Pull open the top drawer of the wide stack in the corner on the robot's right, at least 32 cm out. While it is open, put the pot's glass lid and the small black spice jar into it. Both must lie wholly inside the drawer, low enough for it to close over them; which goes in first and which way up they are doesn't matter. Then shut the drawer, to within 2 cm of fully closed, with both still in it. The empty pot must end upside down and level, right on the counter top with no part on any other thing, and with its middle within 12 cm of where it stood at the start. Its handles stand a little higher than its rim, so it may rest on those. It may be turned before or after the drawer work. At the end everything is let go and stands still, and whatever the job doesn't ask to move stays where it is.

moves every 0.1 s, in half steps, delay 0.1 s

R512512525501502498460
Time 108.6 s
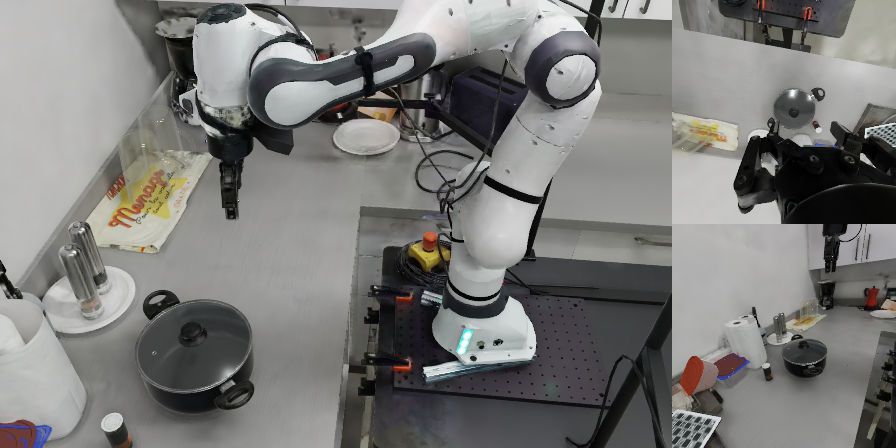C540 R460663453495600502507502400088e584593463

R526524548502502497460
R538536573503504495460
R545540587506504494460
R550538591507504497468
R540528570506500499478
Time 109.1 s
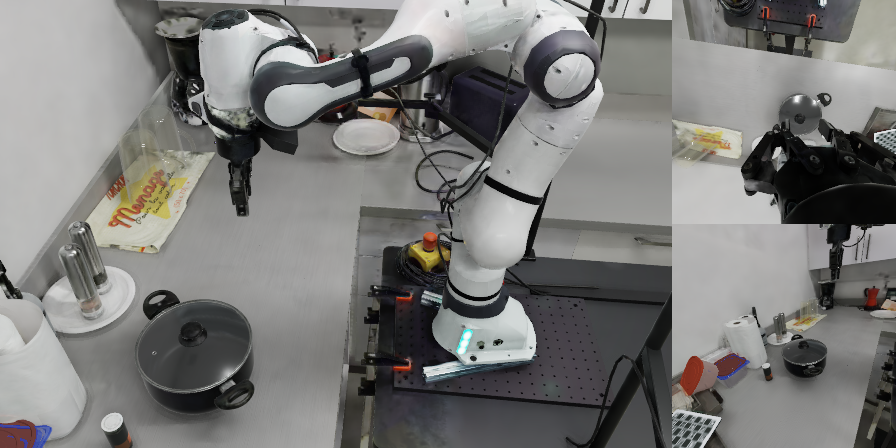C540 R465670463500600503503503400047e585593463

R541526568506500499487
R541528573507500500500
R544534582507502500500
R536528569
R537530570504500501500
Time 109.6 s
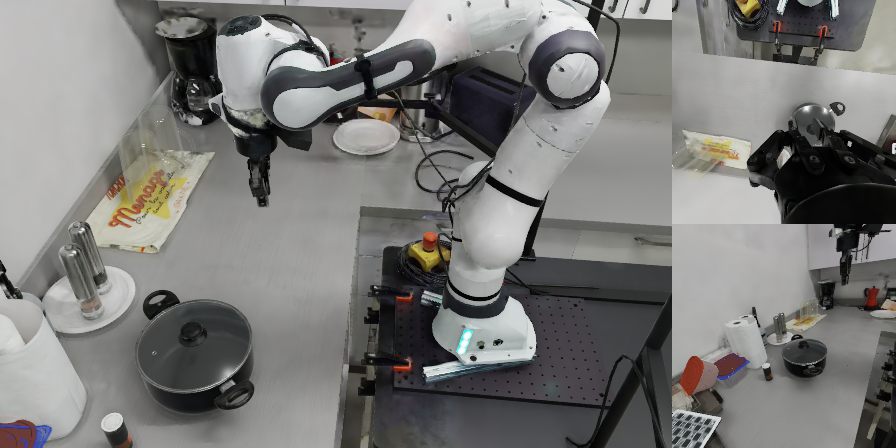C540 R472676476504600505501505400034e589594463

R538532573506500502500
R542536581507500500500
R534528568
R536530569504500501500
R538530573506500502500
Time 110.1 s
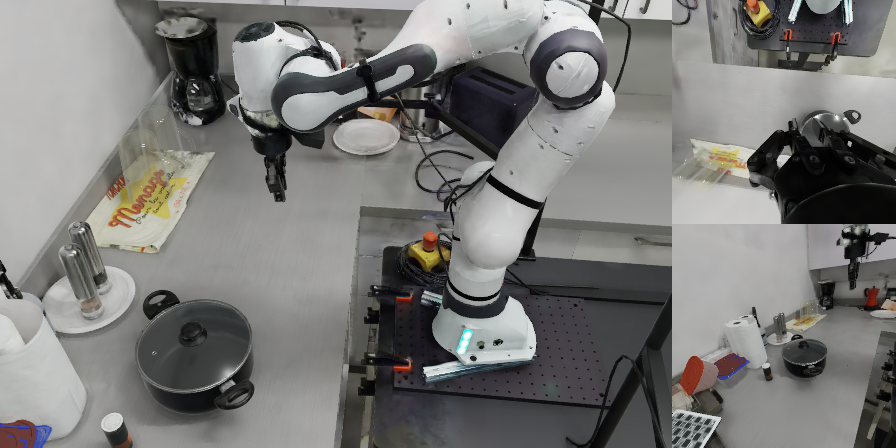C540 R478682488507599507499507400034e591594464

R542534581507502500500
R536528569
R536528569504500501500
R536530572506500499500
R541534580506500499500
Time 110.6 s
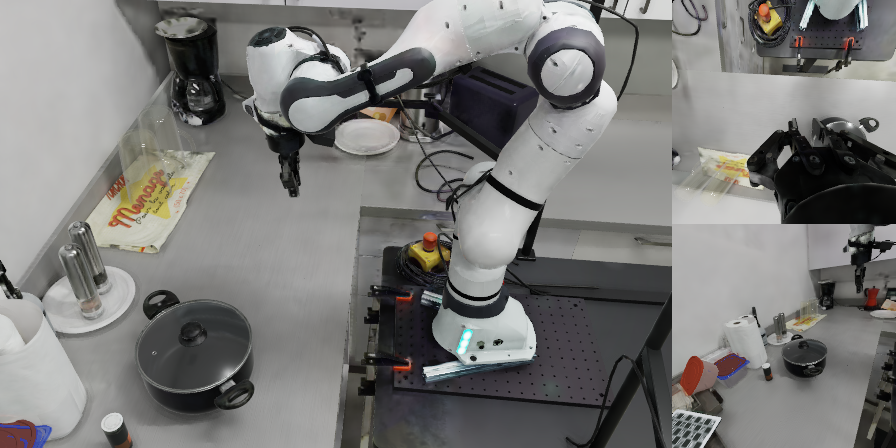C540 R485688500510599509496510401034e592594464

R534528568
R534532568506500499500
R535534574507500500500
R538538580508500498500
R530532568
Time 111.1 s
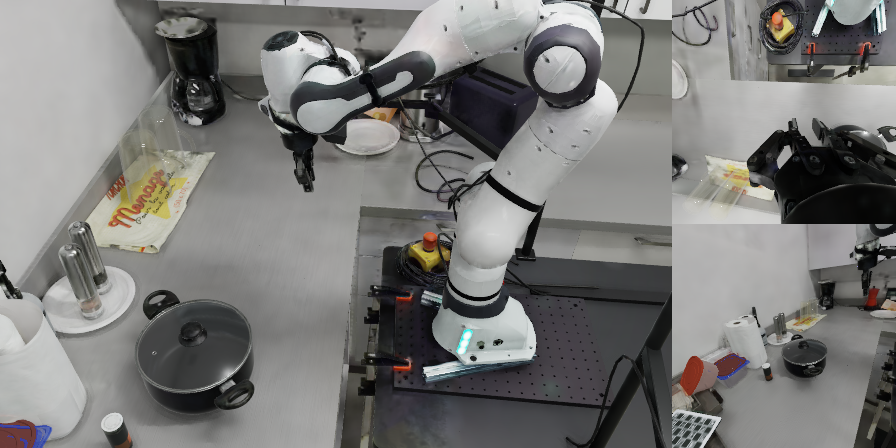C540 R492694513513598512494513401034e591594464

R530534570504500498500
R532536574504500498500
R536540584507502497500
R530534570507500497500
R530536570507500497500
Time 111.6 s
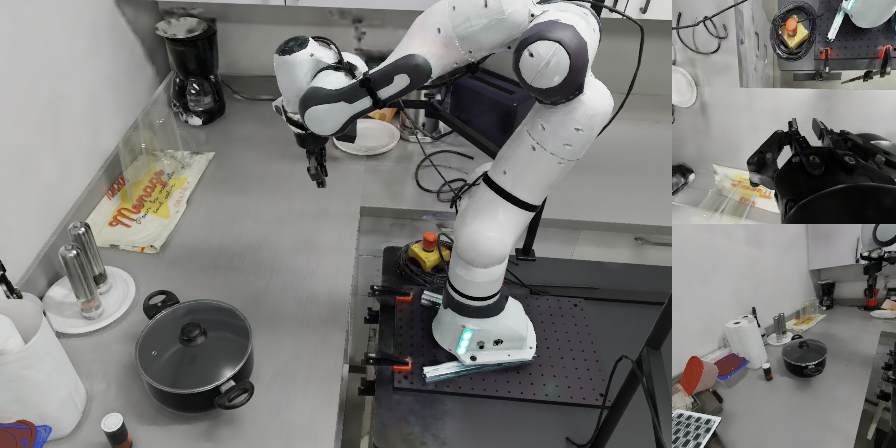C540 R499700525516598513492515401034e589594465

R534538573505500496500
R538542580505500496500
R532536567
R535540566505500496500
R537542568506500494500
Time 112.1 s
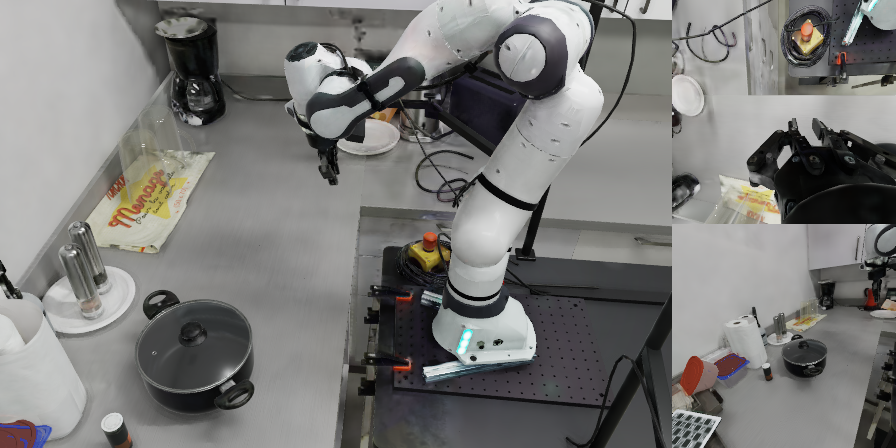C540 R505707536520597515490517402034e584593468

R544548575507500493500
R536542562506500494500
R540546560506500494500
R541548561507500493500
R548554565508500491500
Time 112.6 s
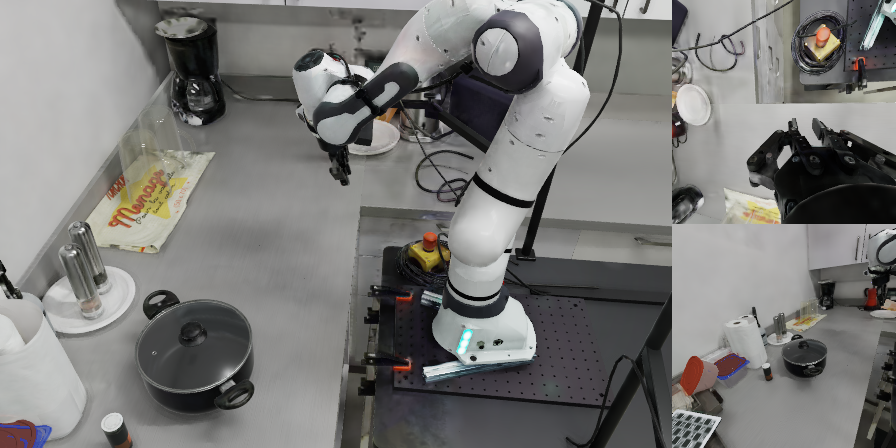C540 R513715547525595517489520403034e578593471

R541546554506500494500
R542550552507502493500
R547554553507502493500
R553560554510502492500
R544550546509502494500
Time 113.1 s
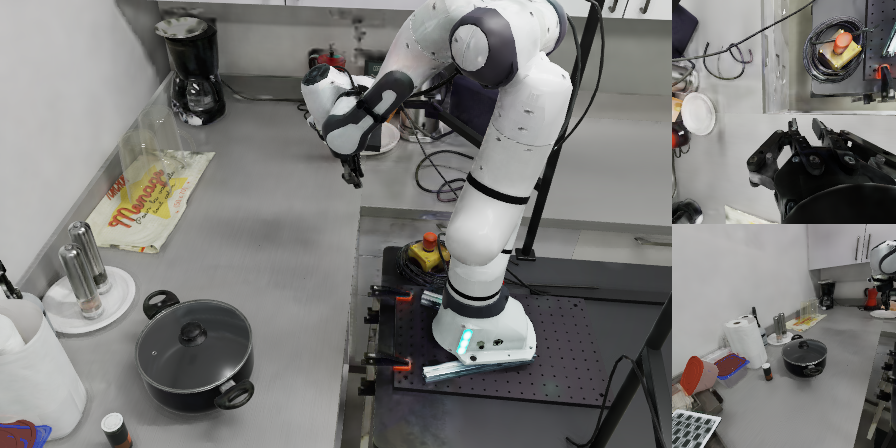C540 R522724556532593520490524404034e572594476

R546554543508504491500
R547556541508504491500
R554562545509504489500
R543554540510504492500
R546556540508504491500
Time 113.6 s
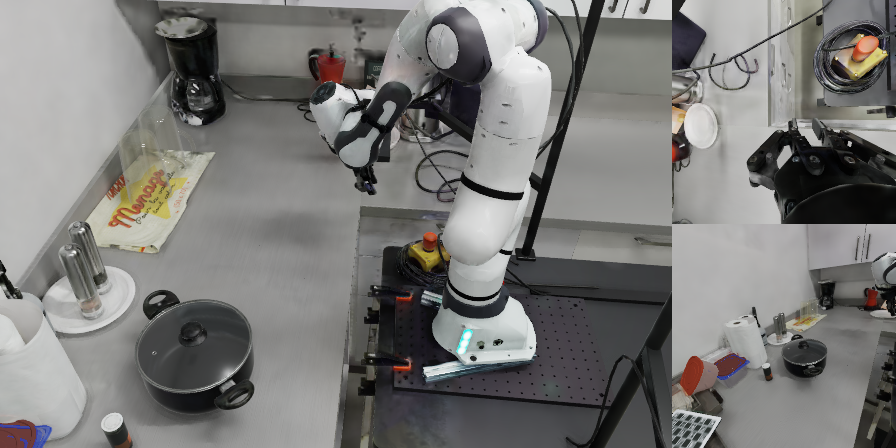C540 R532734562539589522489529405034e564596482

R549558542508504491500
R555564548509504489500
R542552545510502492500
R544556546511504491500
R547558545511504491500
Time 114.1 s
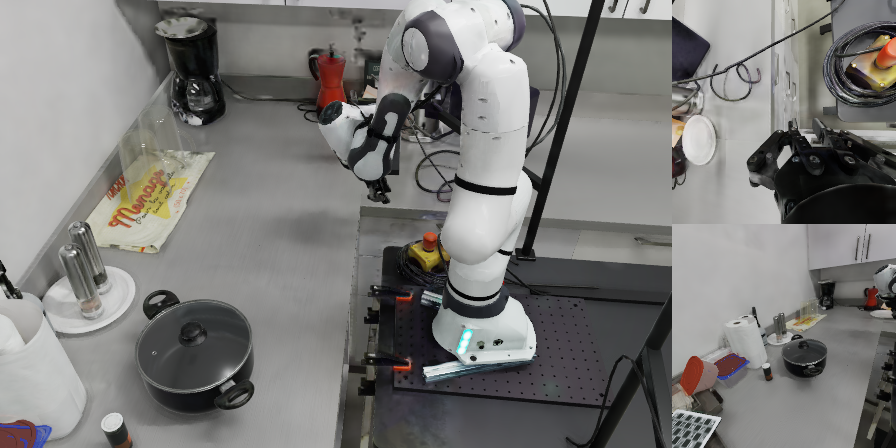C540 R541744567546585525490533406034e556599489

R553566547512504489500
R542556542508504491500
R545560541508504491500
R546562543511504491500
R554570545512506489500
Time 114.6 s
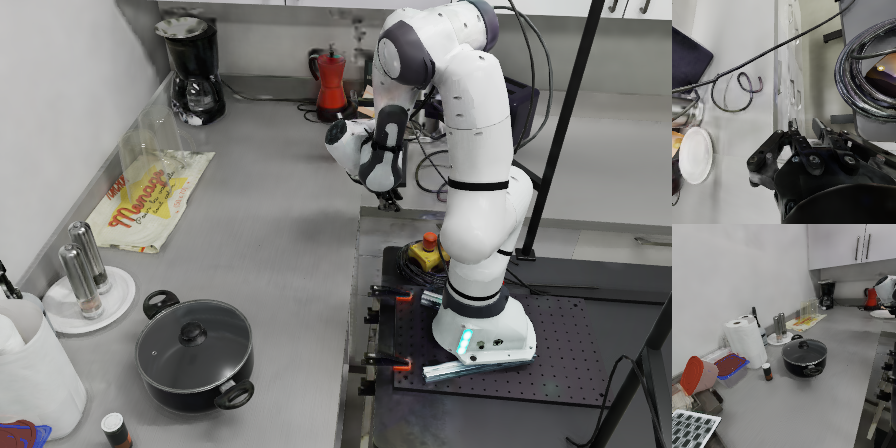C540 R550755571553581527490538408034e547606497

R544560539510504492500
R545564537511506491500
R548566539511506491500
R555572541512506489500
R543560536510504492500
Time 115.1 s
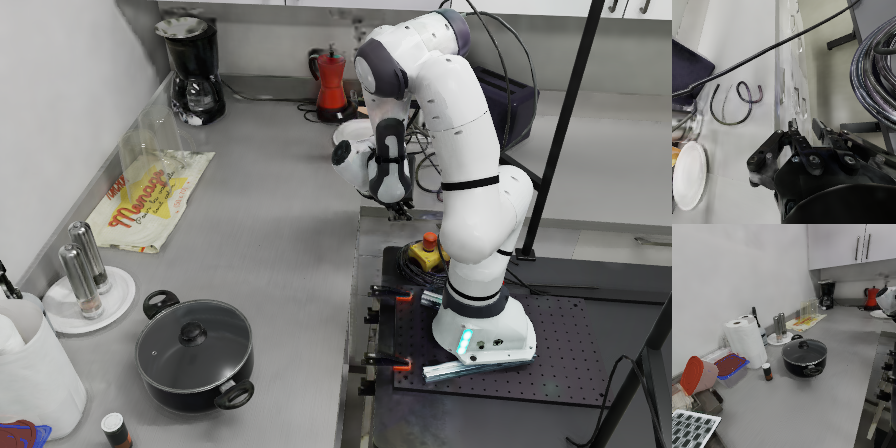C540 R560766575560575528489543411034e538615504

R546564535510504492500
R550568538511504491500
R556574539512506489500
R546562535510504492500
R551564536513504494500
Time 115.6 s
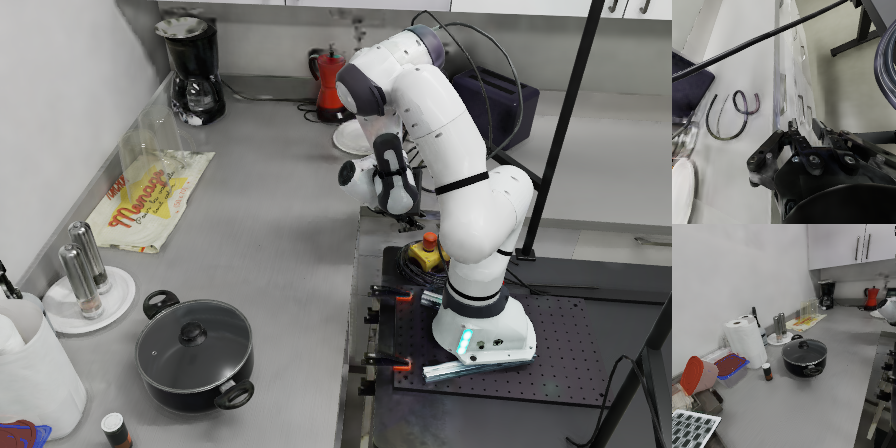C540 R570777578567568529489549413034e529628511

R557562538517504497500
R567564537518506498500
R572560536522506500500
R569554534522504503500
R560544532521502504500
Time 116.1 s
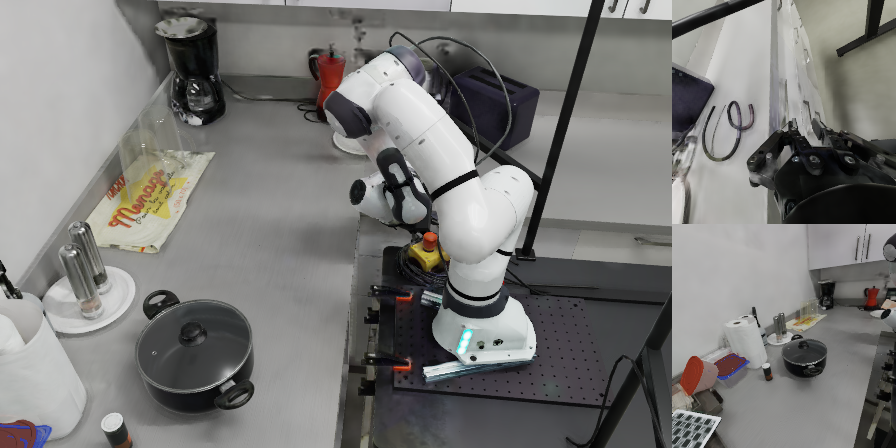C540 R582787582571563533486558420034e523641516

R551534529518500505500
R529522524512500503500
R522516522512498503500
R516512520511498505500
R515510517509498504500
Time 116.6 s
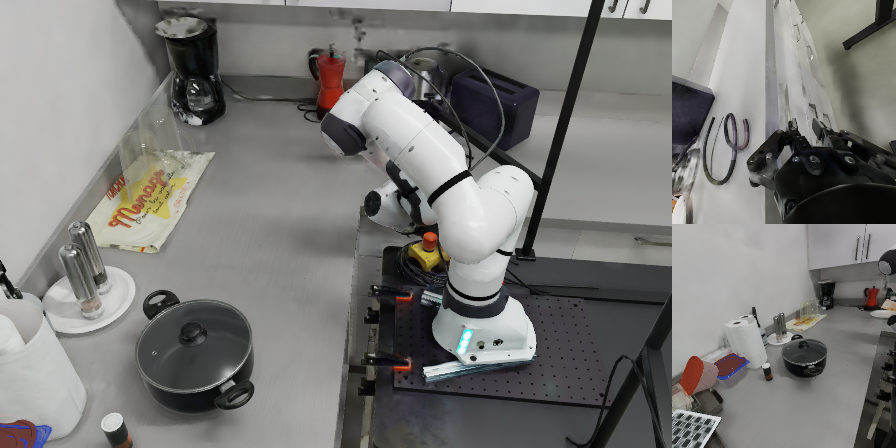C540 R590792585570561537484564425034e521651519

R516510515509498504500
R514508514508498503500
R514508514508498503500
R513508513508500503500
R508506513507498504500
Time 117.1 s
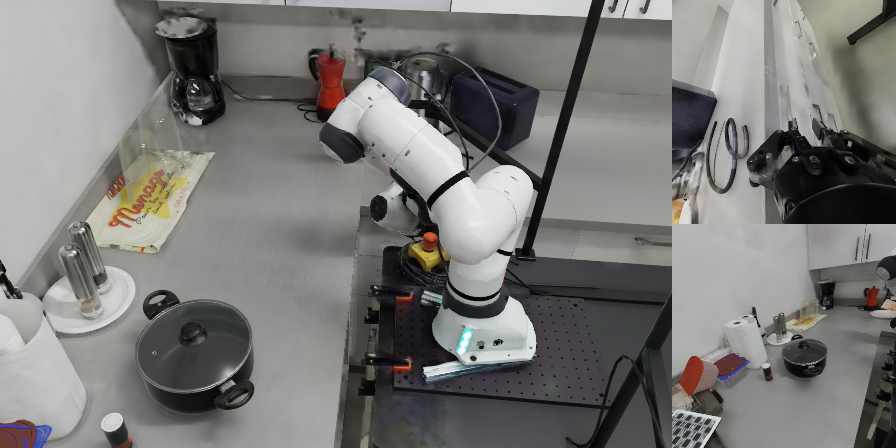C540 R594793586570559539484567428034e520655519

R505504511
R501502510
R499500509
R497500508
R496498507
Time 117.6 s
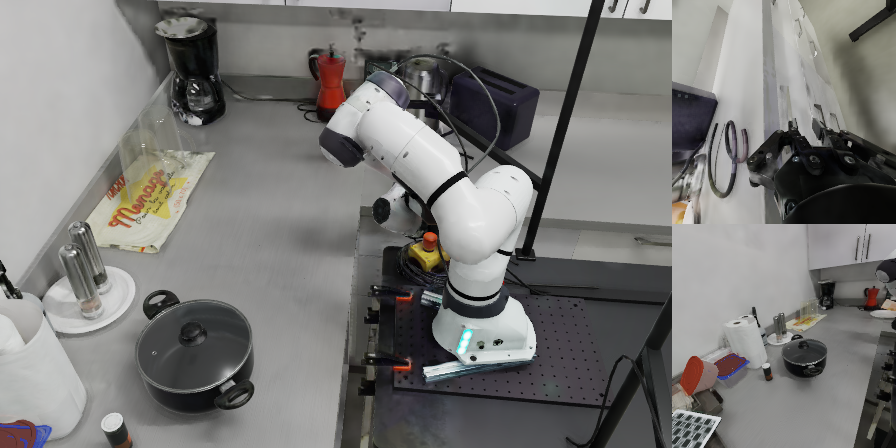C540 R595794586569559541483568429034e519657519

R497498505
R498498503
hold
hold
hold
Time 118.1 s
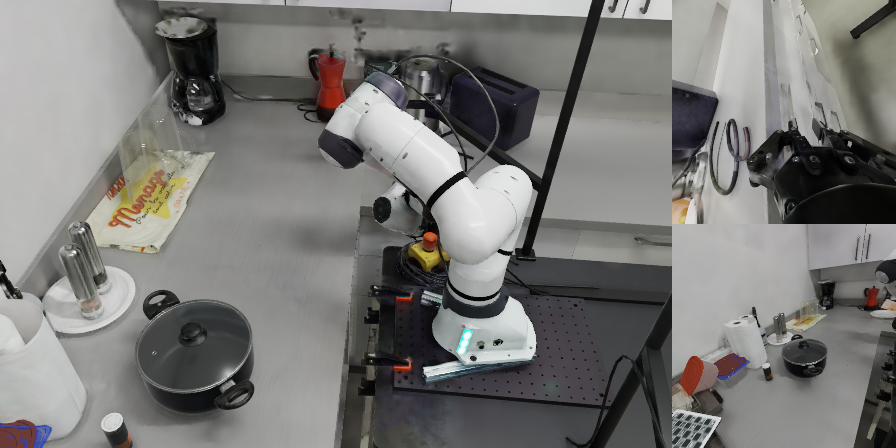C540 R594794587569560542483569429034e519657519

hold
R505502503506504502500
R510504507512506503500
R512504508512506503500
R513504509515506503500
R515504510518506502500
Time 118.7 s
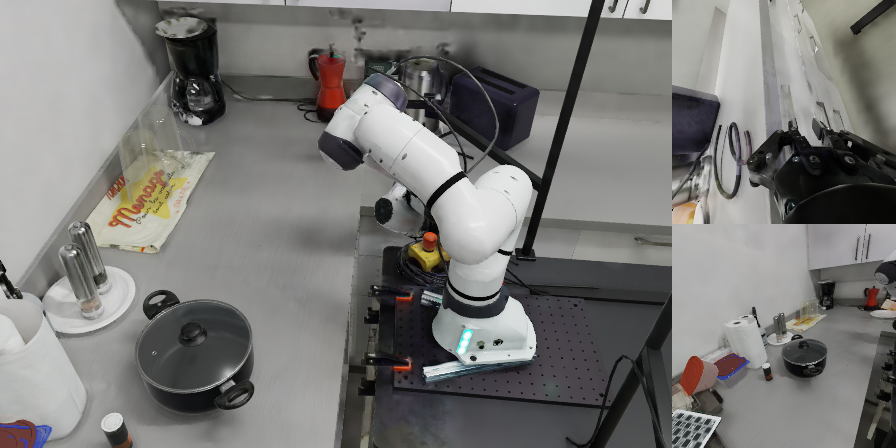C540 R596794588569559543480572434034e518659519

R517504511519506503500
R514504512518506502500
R512506515514504500500
R508508517512504501500
R507508519510502499500
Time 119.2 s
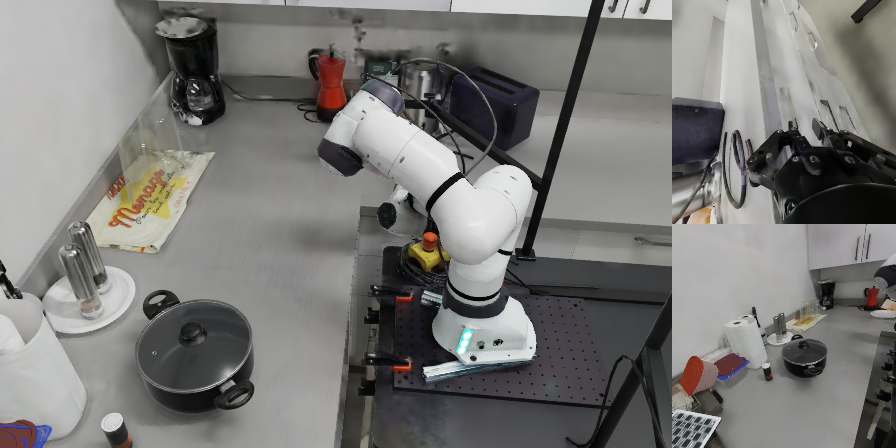C540 R598796589569557545475577441034e518663519

R508508520508502498500
R511510519508502498500
R512510518508502498500
R512510518507502497500
R511512519
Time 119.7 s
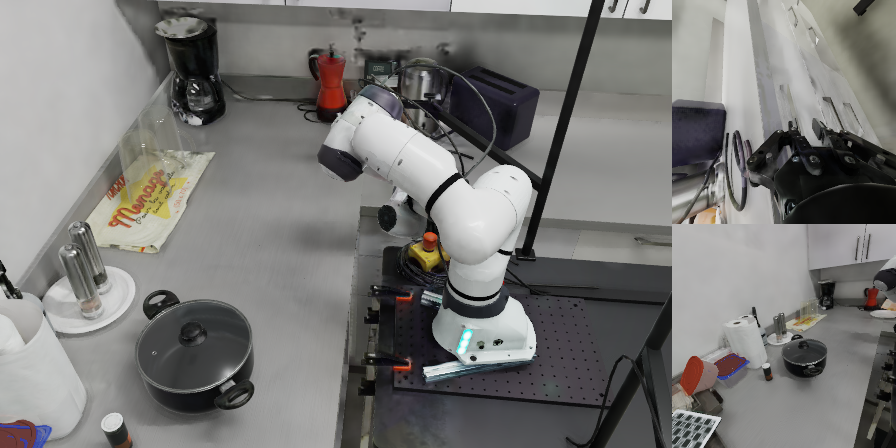C540 R598797591569556547474579444034e518666520

R512514522
R511512519
R511510512
R510506507
R507506507
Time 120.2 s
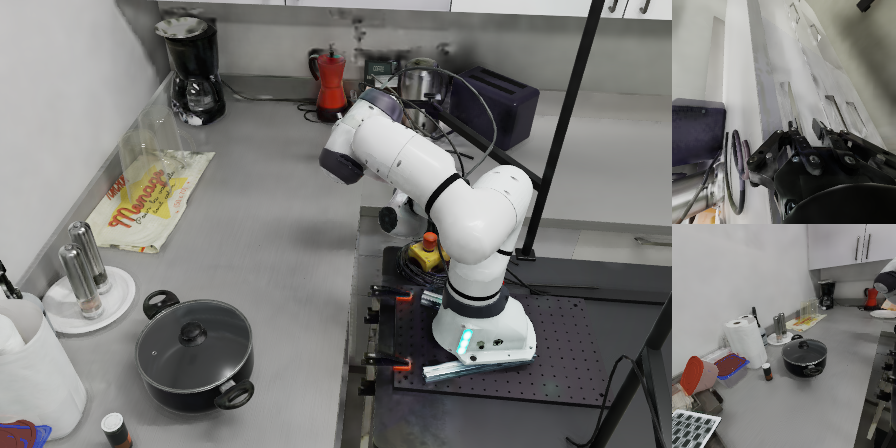C540 R598799593568555548475579444034e518667521

R507506507
R507506507
R507506507
R507506507
R507506507
R507510497501504498500
R505514489498504499500
R504516479494504498500
R504520469491502499500
R503518456482500498500
R502518446471498497500
R502516432461498498500
R500516421457500500500
R496514404449502505500
R496510394444504509500
